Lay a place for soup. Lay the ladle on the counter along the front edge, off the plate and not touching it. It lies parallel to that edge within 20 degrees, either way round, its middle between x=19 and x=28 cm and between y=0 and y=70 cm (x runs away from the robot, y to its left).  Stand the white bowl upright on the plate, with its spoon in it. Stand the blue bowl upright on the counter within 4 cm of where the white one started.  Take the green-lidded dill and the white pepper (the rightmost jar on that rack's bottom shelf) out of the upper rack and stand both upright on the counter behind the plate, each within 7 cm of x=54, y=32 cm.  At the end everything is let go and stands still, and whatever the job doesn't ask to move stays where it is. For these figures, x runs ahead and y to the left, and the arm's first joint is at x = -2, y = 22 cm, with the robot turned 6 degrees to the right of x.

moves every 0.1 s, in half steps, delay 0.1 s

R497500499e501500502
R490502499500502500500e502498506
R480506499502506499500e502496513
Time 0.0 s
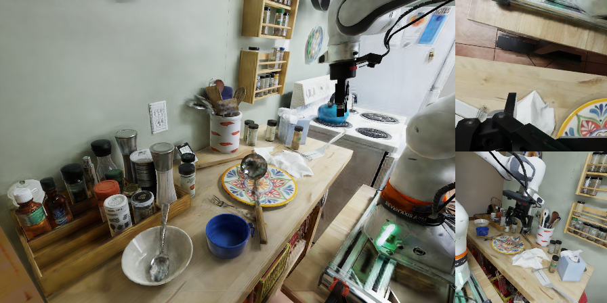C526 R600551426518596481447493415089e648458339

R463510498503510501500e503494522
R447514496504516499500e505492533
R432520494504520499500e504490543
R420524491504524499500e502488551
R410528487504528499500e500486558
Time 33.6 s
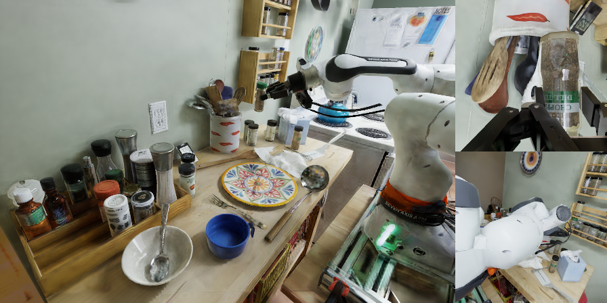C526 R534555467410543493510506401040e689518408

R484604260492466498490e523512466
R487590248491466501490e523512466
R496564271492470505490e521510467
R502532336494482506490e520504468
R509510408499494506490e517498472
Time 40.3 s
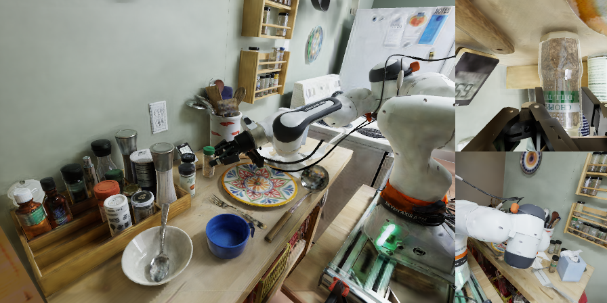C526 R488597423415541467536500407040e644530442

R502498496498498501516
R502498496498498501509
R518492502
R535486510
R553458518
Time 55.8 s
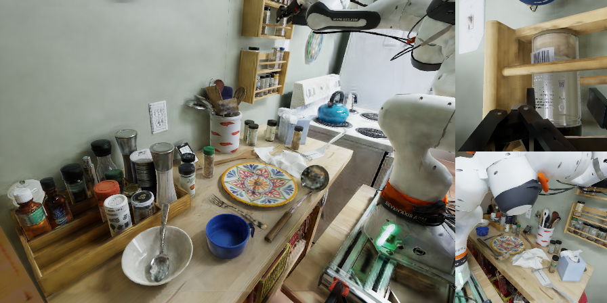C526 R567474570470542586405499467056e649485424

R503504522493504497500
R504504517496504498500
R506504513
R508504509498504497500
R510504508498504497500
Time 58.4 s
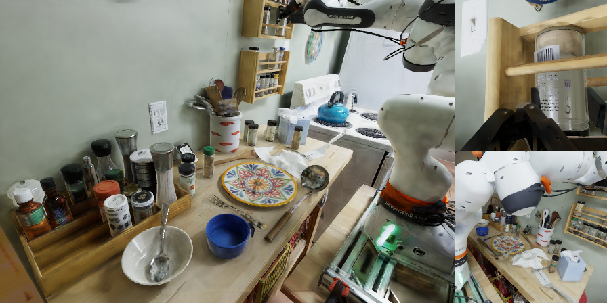C526 R567475573472545585405500469048e646486426

R499500498500500500460
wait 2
R497500488501486502490
R495498474501472502490
R491496468502456503490
R487496470503446505490
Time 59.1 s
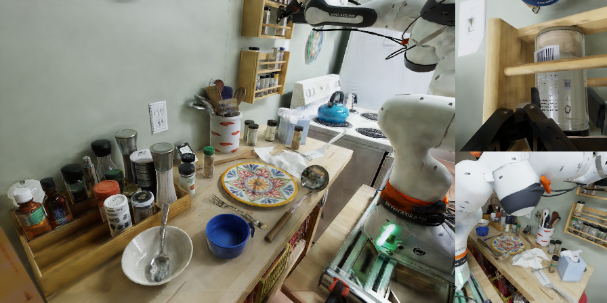C526 R566474571468546583407501464048e648487426

R486498475504440507490
R488498482505438508490
R490498485505438508490
R493498490507440510490
R498496497512448514490
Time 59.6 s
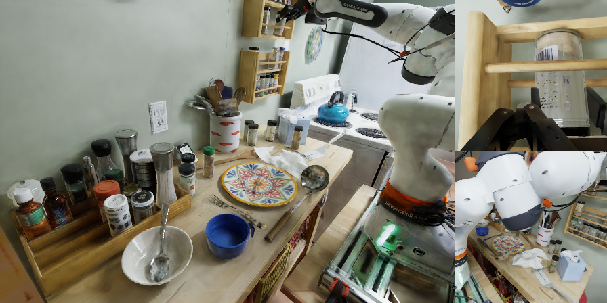C526 R563474565440546565427501432048e654497429

R501496504515456519490
R503496508518470524490
R505496511519482528490
R505496511520490530490
R504494507521494532490
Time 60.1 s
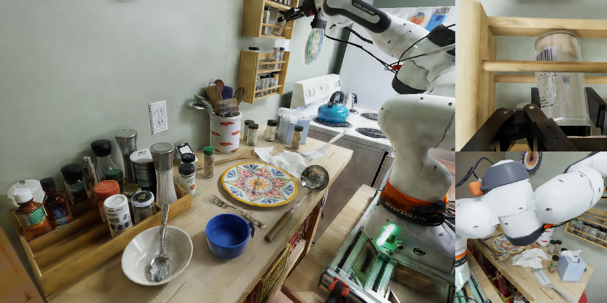C526 R564474564426537557440501420048e656506433

R506496501523496531490
R509496499521498529490
R512496497523498528490e529560500
R515496497523498528490e528558499
R515498497524500530490
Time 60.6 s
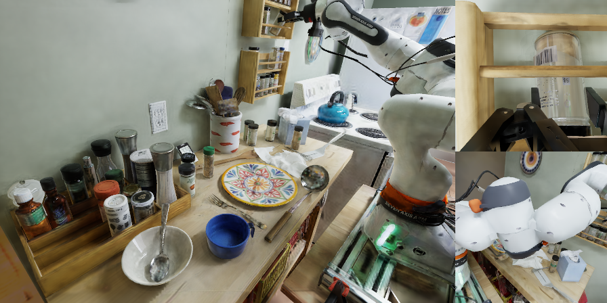C526 R563474564420518558441501419048e660515434

R515498497523500528490
R514498496523500528490
R516496495521500529490e514554500
R519488492520500527490e515542497
R522480490518500524490
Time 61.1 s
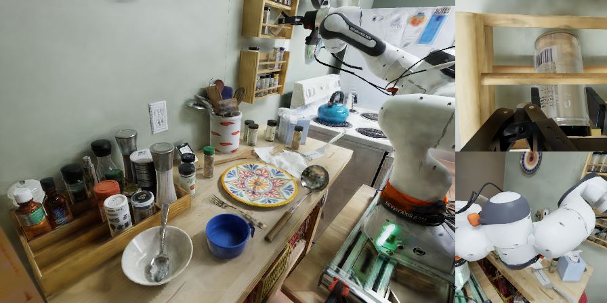C526 R564474564419501559441502419048e663522434

R525468486515500519490
R527460487514502517490
R529454486514502517490e514508493
R531452485515502519490e514508493
R532452484515502519490
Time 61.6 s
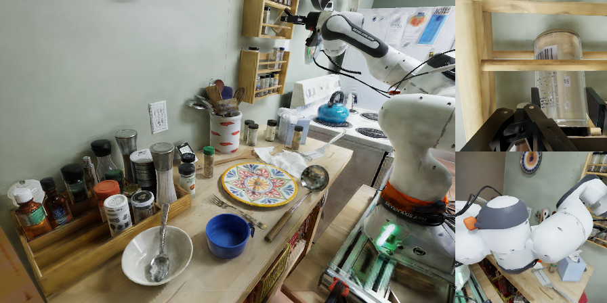C526 R567470561419492558442502419048e665524432

R532452484514502517490
R537452480512502514490
R543454479510502512490e525500484
R557462470507502510490e541492471
R566470462503502505490
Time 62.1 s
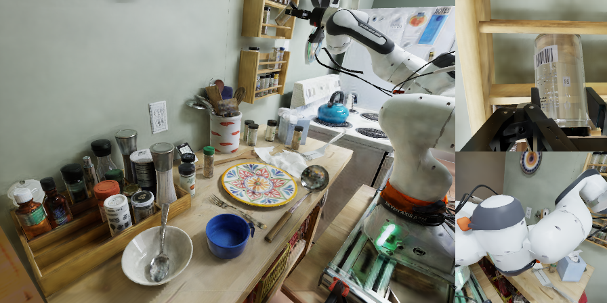C526 R571463558419485557442503419048e669523429

R569474445499502496490
R568474429496500491490
R550478412492494484490
R534482406490490481490
R521486412490490481490e553444427
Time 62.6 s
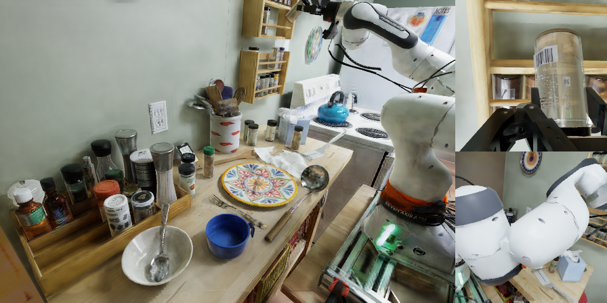C526 R580461547417491556444505417048e678519421

R513486439491494487490e534452446
R509488451492496488490
R505486461495496489490
R506484462496496493490
R510480467497498495490
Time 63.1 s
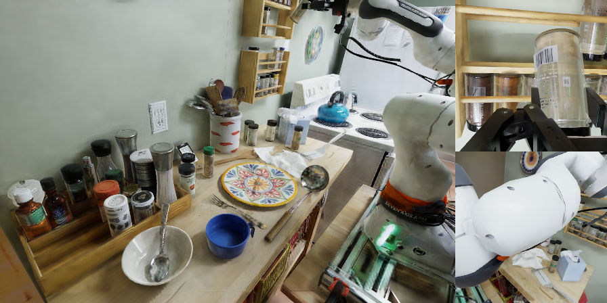C526 R581461535414503551450507414048e685512412

R515480471496498498490
R515480476496500498490
R517478479497500499490e509480477
R516476480497500499490
R516476480499500498490
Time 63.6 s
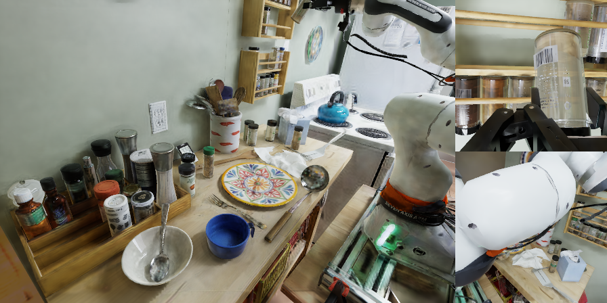C526 R580461530413508548452507412048e687510408

R515476486
R515476490
R515476497
R514476500
R514476500
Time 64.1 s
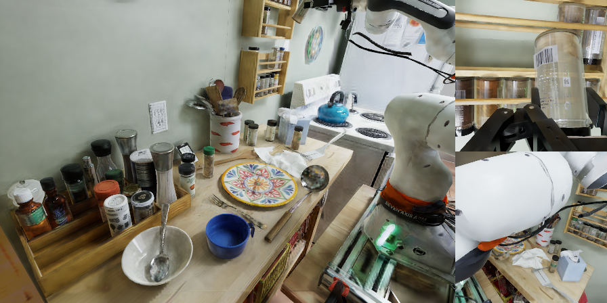C526 R580461527412511547453507412048e687508406

R514476500
R516478502
R512482504
R508488504
R502494506
R498498504
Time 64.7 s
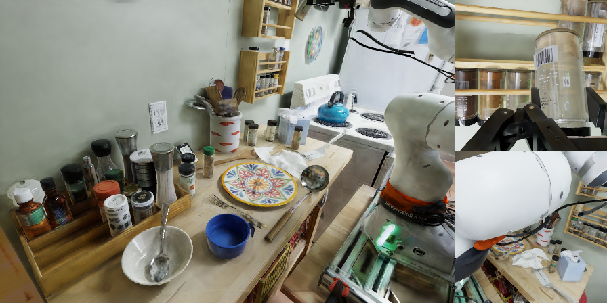C526 R583459527413509548452507412048e688507405

R498498504
R497498502
R497498502
R497498502
R497498502
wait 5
R492520498498498497490e500502500
R465566490498494489490e503506501
R426638472496486479490e506514501
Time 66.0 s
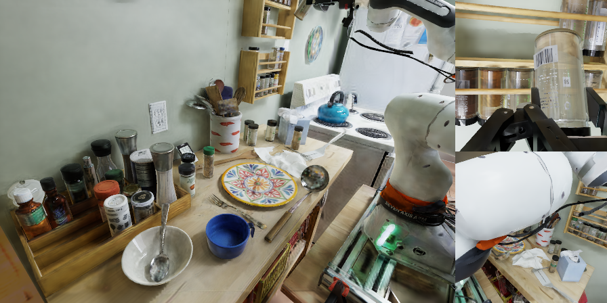C526 R582459528413509548453507412048e687508406

R385716441495478467490e507522500
R406680447497480471490e509520499
R391720414500474467490e511526495
R382758372500466464490e516532492
R411706386501472473490e517528489
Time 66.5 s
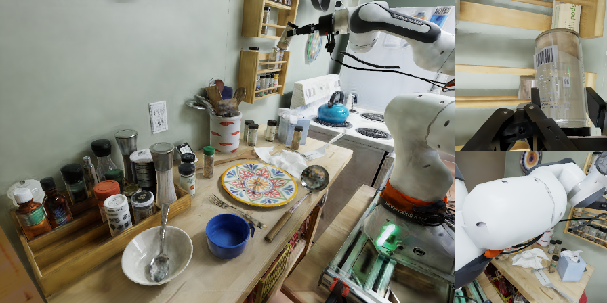C526 R563493520410527536465508407048e687511407

R404740338499462472490e519536485
R443654377501472483490e520528482
R432696320500462481490e522534479
R427718261498452482490e527542475
R447672298498462487490e524538475
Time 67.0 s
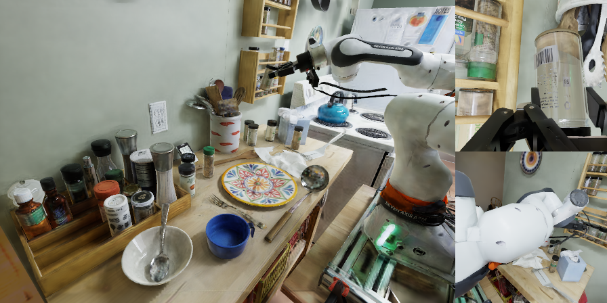C526 R543539491411545511491507401048e688515408

R447666255497456492490e527544472
R455638231496454498490e528546470
R472596286498464501490e525536469
R475574272497464507490e525540469
R482550280497464509490e524540467
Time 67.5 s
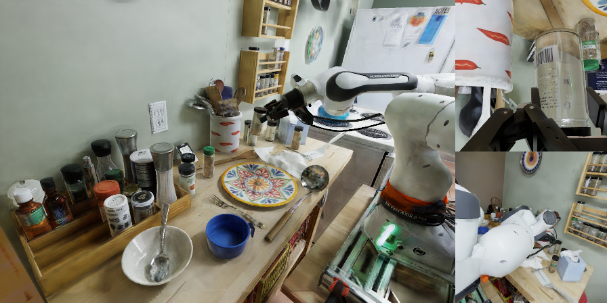C526 R534566453415550487516501401048e690520407

R488536288496466512490e524538467
R491516334497474514490e522534471
R498496398500486512490e520528472
R503486450504494509490
R505484478505498508490
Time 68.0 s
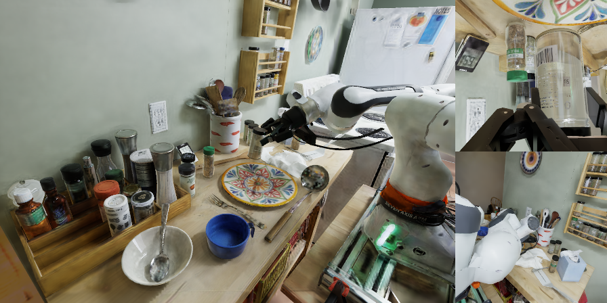C526 R531574423417548470532497405048e691523406

R505486485504498507490
R503486483503498508490
R503486483503498508490
R503486483503498508490
R504490488
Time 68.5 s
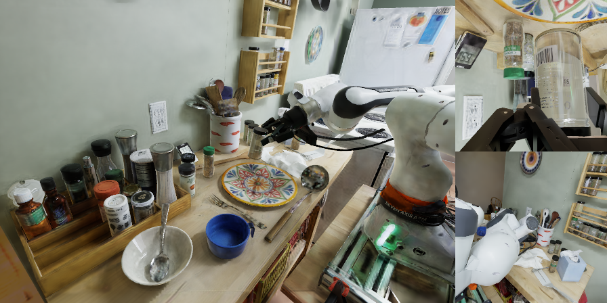C526 R531573422416546471533499405048e692524404

R503494493
hold
hold
R500506500
R500506500
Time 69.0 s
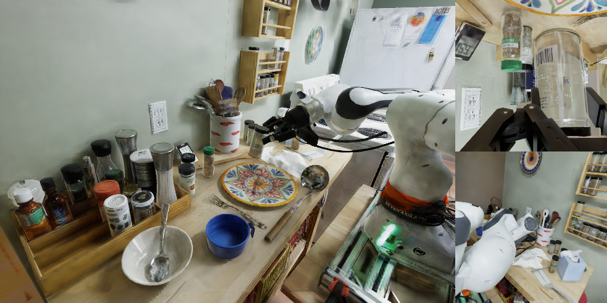C526 R531571421415544471532500405048e694527402

R500506500
R498506501
R499504503
R499504503
R498504504
R498502504
hold
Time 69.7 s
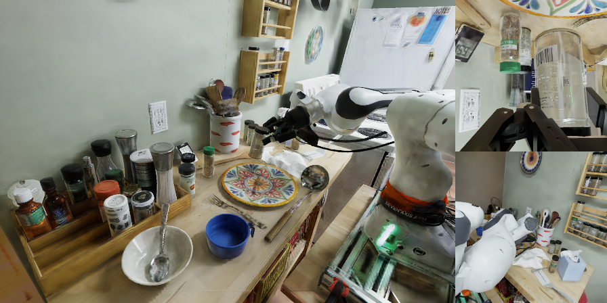C526 R532572421415545471533500406048e694527402

hold
hold
R478514517
R459524536
R449530546499498498490
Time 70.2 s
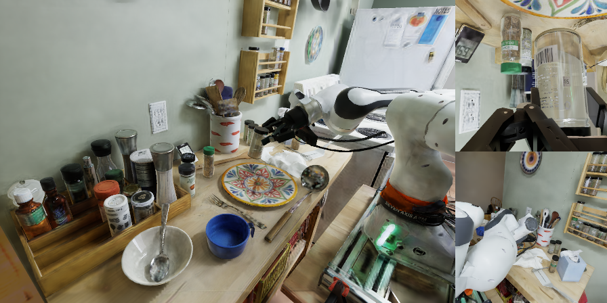C526 R530573422416545470534500406048e691527406

R435536554
R427536560e426506594
R432532557499500503490e429506582
R430532558
R430536558
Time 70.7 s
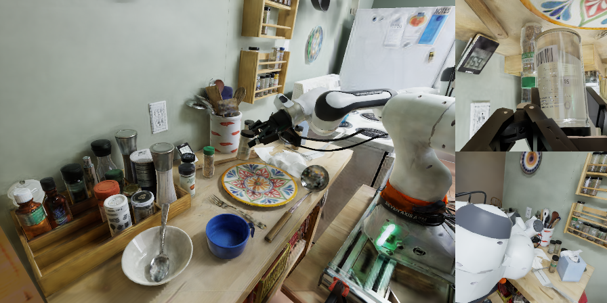C526 R519580431418547468536500407048e680528420

R441532553
R437534539498502504490
R435534526497500507490e433514551
R443528516497502507490e443508540
R449526507499502506490
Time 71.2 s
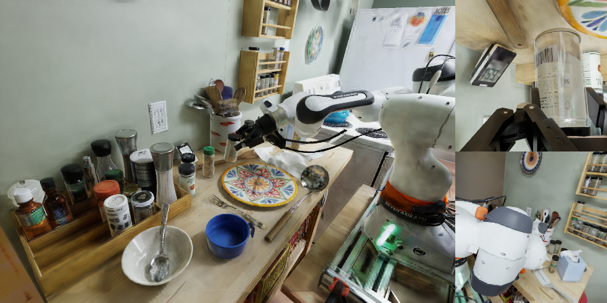C526 R507588436418547467538499407048e668530431

R459524503
R469522501
R475518502
R484512505501504504490
R488510508501504504490
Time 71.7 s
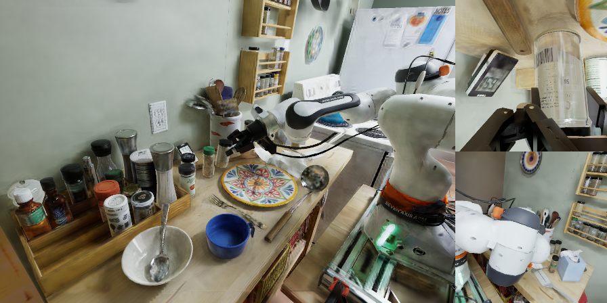C526 R501592435418547466538499408048e661531435

R492510510501504504490e487492506
R492512510501504504490e487494506
R494514509501504504490
R494516509
R496510508
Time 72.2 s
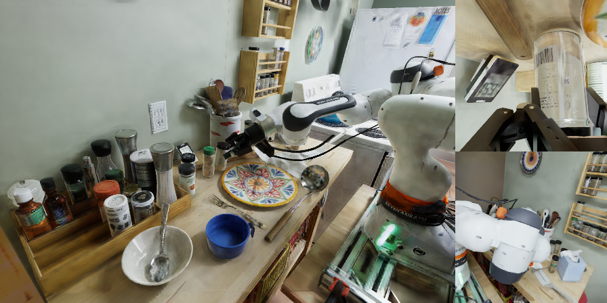C526 R500596434418546466538499408048e658531437

R497504509
R499500510
R500500512
R500500512
R500500512
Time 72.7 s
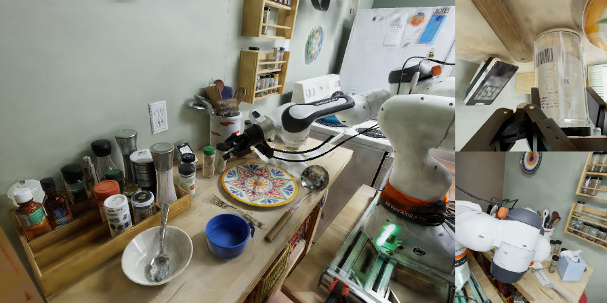C526 R499596434418546466538500408048e657532437

R501500509
R501502504
hold
hold
hold
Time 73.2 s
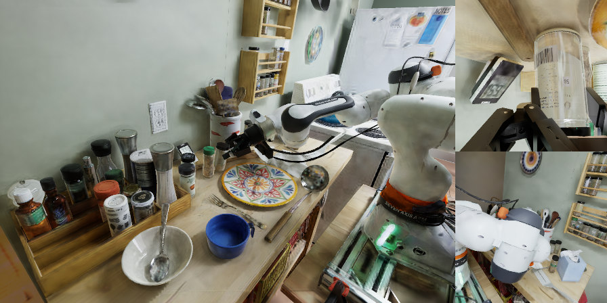C526 R499596436417545467536500407048e657532437

R503502498499500498515
R503500498499500498515
R503502498499500498515
R503500498499500498508
R519492504
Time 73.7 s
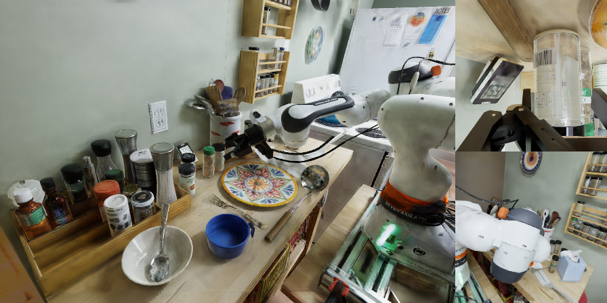C526 R499596436417545468536500407063e658531437

R537482512
R558452519e561464465
R575422523e582452451
R589400501502504492480
R596394475506512484480
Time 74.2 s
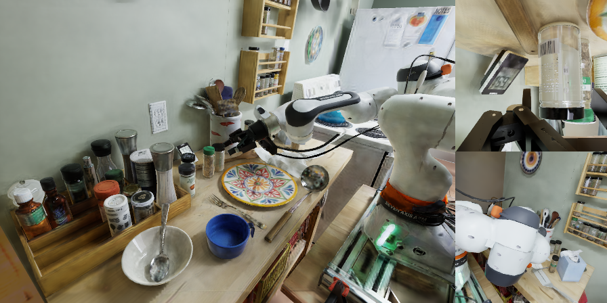C526 R504590440416544469534500406061e663528434

R591418442505518475483
R581446423504522469494
R567472423502522467500
R549494444503518472500
R542500458502516475500
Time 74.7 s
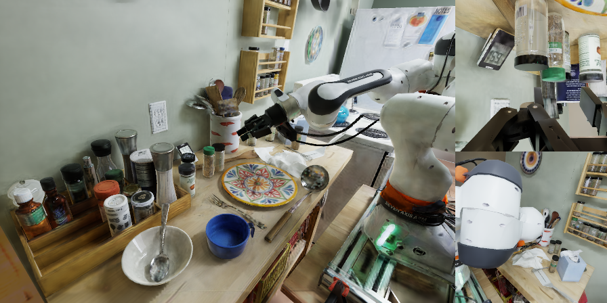C526 R516575432417551479525500403043e672506422

R537500469503516479500
R533494474502516482500
R530492476502516484500
R527494480500514486500
R525494484500512488500e489444457
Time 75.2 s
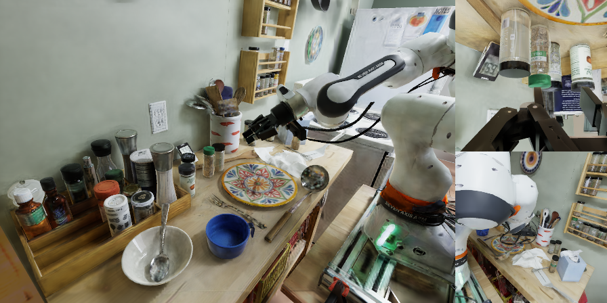C526 R520574426421559486518501402043e667488415

R522494486499512491500
R520490487499512491500
R519490485500510493500
R514490488498508494500
R510494493499506496500
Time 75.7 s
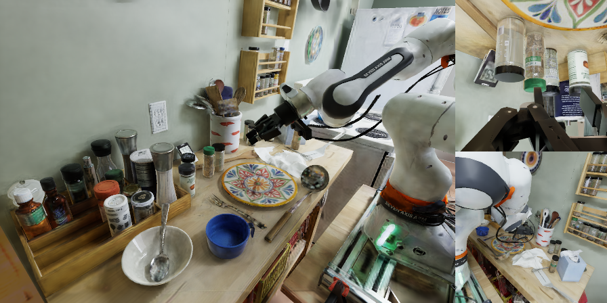C526 R523574423423563490513501401043e665480410

R508494497499506498500
R504492499
R504492499
R503490501
R503492501
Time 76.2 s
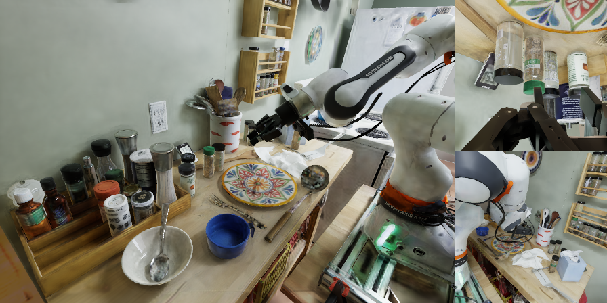C526 R524573422424564491511500401043e664478408

R503494501
hold
hold
hold
hold
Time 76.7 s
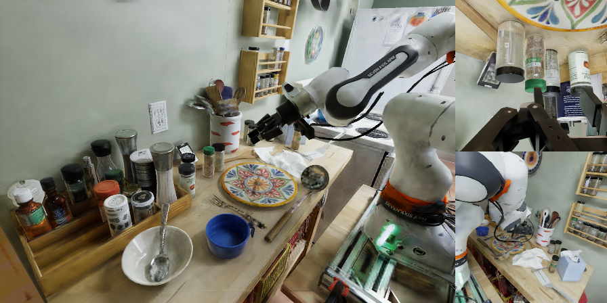C526 R524573422424564492510500401043e664477407

hold
R498502504498500497500e496496501
R492510513494504487500e476480499
R482518524490510473500e443458494
R465522535485516459500e403432487
R442514536483524449500e359408475
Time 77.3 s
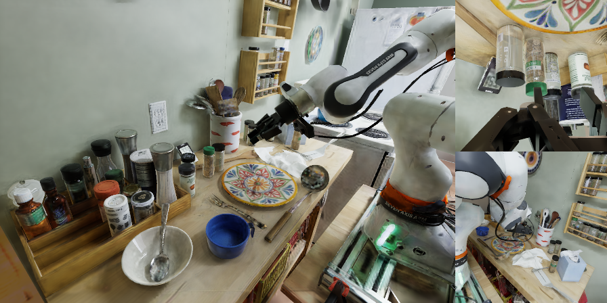C526 R524574424428569491506494400043e659473405

R409500519482530443500e319394458
R376484483482534440500e288388431
R350474431482536440500e268396401
R332470371482538440500e261410370
R329474308482536443500e269432341
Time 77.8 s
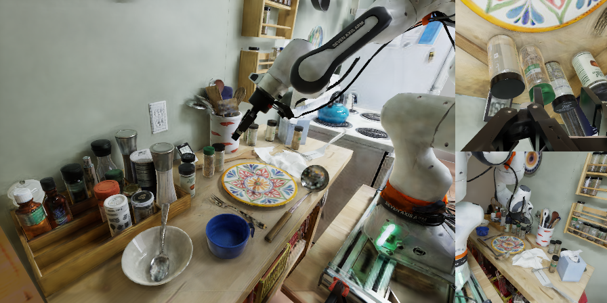C526 R507571418450586489485479403043e636461398

R342486252482534447500e289458320
R390496318490524463500e350478359
R413510299491520465500e375496360
R440518284487518466500e396510367
R455518257480516465500e413518375
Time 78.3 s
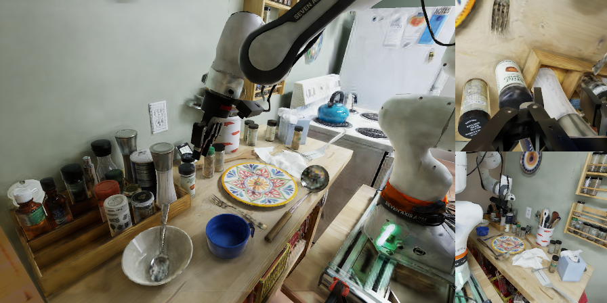C526 R485570373476596486462477411043e604453371

R468518270482512469500e428522387
R477512331487510477500e447520413
R481500405492506488500e469514446
R484488460494504494500
R487480487492502498500
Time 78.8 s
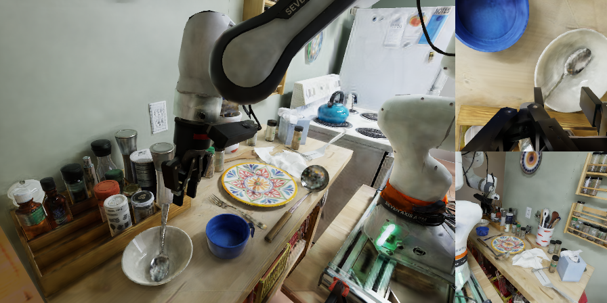C526 R482576343488598482454479414043e594456356

R490474492493502500500
R491474489491500501500
R492474484491500501500
R495478484493498500500
R498484487496496501500
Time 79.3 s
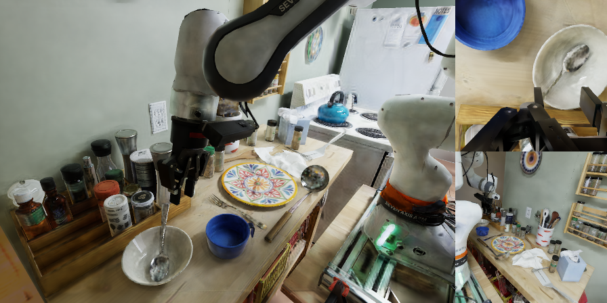C526 R481574343488597480452477415043e594456355

R502490492
R504496495
R503500498
hold
R504502502
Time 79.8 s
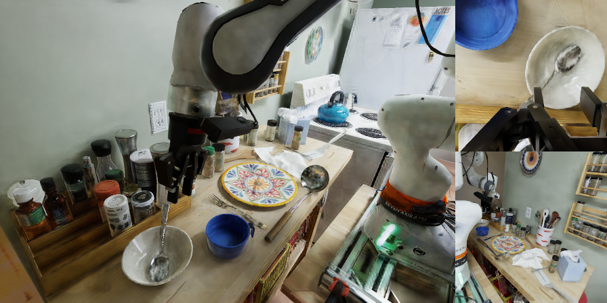C526 R480573341488597479453476415043e594456355

R504502502
R503502501
R503502501
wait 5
R500524507490500507500
R500550514481500510500
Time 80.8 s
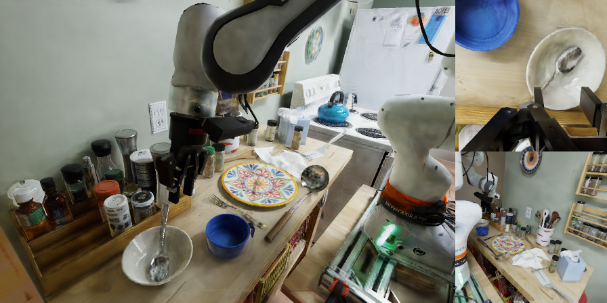C526 R481573341488597477454475415043e593456355

R499572524477502515500
R496588538478502517500
R493596540478502517500
R489598538479502516500
R484594530485502514500
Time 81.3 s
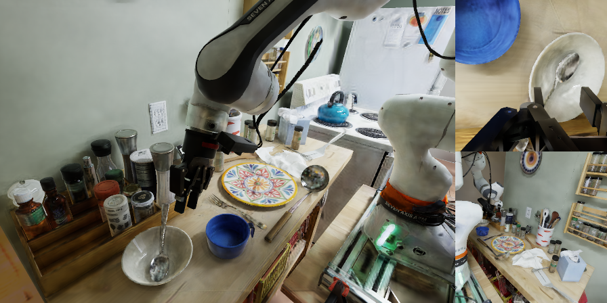C526 R483584343480589460457455422043e590458354

R480588518489500509500
R483568507494500506500
R479558497
R474548493
R473544491
